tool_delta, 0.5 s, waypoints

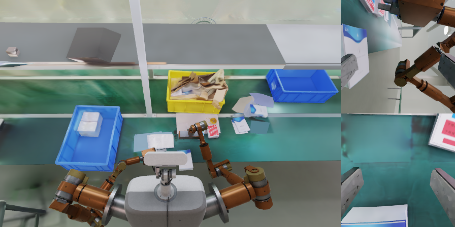R 159 1292 626, 0 97 24, 100 -1 3, 55. L -19 1223 483, 95 7 30, 7 -100 1, 71. Camera 1380, 2 84 55, 100 -2 0

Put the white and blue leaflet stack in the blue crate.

R608588515493522522486 L424395549493480500499
